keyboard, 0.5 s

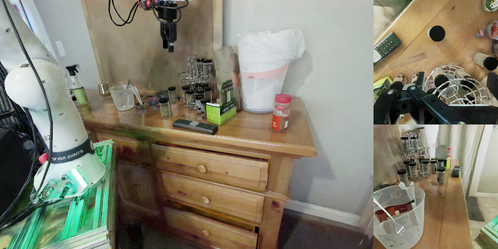R -85 56 832, -13 99 10, -34 -14 93, 81. Camera 360, -4 45 89, 100 10 0

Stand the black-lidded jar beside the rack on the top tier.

> a9 f28 w51 k2 e5 l4 x6
